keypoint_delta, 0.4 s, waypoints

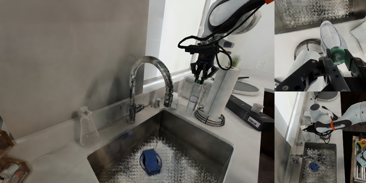R 341 186 561, 0 100 -1, -52 1 86, 28. Camera 434, 2 42 91, 100 -5 0

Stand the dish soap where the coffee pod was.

R520486403486501527513500478
